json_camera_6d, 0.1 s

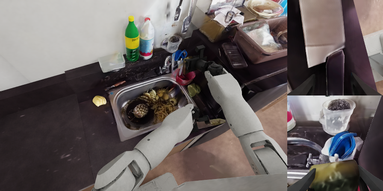R 282 -223 877, -36 -51 78, 92 -31 22, 56. L 273 191 846, 23 51 83, 8 84 -54, 51. Base. Head -24 58. Camera 831, 0 -54 -84
{"right": {"position": [0.282, -0.223, 0.877], "rotation": [-0.131, -0.801, -0.585, 0.922, -0.315, 0.224], "gripper": 0.056}, "left": {"position": [0.273, 0.191, 0.846], "rotation": [0.969, -0.190, -0.156, 0.077, 0.837, -0.541], "gripper": 0.051}, "base": [0.000, 0.000, 0.000], "head": [-0.419, 1.007]}

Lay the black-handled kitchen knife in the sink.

{"right": {"position": [0.282, -0.223, 0.877], "rotation": [-0.131, -0.801, -0.584, 0.922, -0.316, 0.226], "gripper": 0.051}, "left": {"position": [0.279, 0.190, 0.844], "rotation": [0.969, -0.189, -0.161, 0.074, 0.839, -0.539], "gripper": 0.009}, "base": [0.000, 0.000, 0.000], "head": [-0.419, 1.007]}
